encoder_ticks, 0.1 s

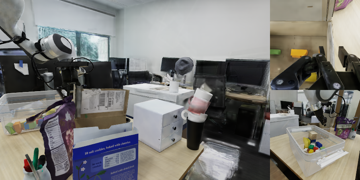R joints 5 22 9 -102 -30 101 -34, 558 16 153, -24 -53 -81, -89 46 -4, 31. Camera 174 -614 377, 78 58 -21, 60 -80 4
2110,2300,2150,882,1706,3199,1665,31

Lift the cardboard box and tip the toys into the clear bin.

2139,2326,2146,908,1679,3152,1706,32
